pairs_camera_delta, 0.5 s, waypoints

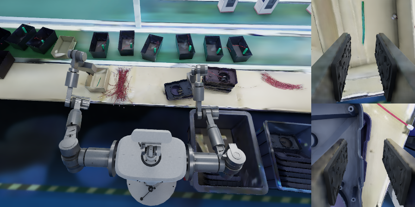R 307 -96 1419, 19 41 89, 25 86 -44, 32. L -528 -245 1411, 4 23 97, 98 19 -8, 21. Camera 1324, 1 -46 -89

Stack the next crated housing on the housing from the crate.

R: position x=-1 y=+7 z=-31 rotation rx=-0.4 ry=+0.0 rz=+0.1 grip=-1 | L: position x=+0 y=-2 z=-1 rotation rx=-0.1 ry=+0.1 rz=-0.2 grip=+1
